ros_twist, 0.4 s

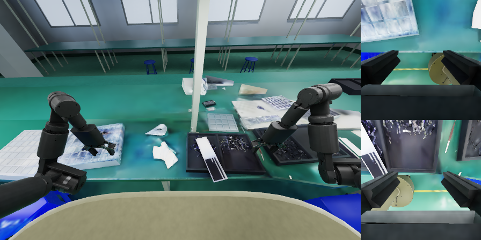R 462 -413 181, 2 2 -100, -2 -100 -2, 78. L 460 414 181, -2 -1 -100, -1 -100 1, 78. Base. Camera 113 -1 746, 73 2 -68, 0 -100 -3

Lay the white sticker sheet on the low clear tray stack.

right_twist: {linear: {x: 0.000, y: 0.000, z: 0.000}, angular: {x: 0.00, y: 0.00, z: 0.00}}
right_gripper: {position: 0.078}
left_twist: {linear: {x: 0.000, y: 0.000, z: 0.000}, angular: {x: 0.00, y: 0.00, z: 0.00}}
left_gripper: {position: 0.078}
cmd_vel: {linear: {x: 0.049, y: -0.001}, angular: {z: -0.004}}
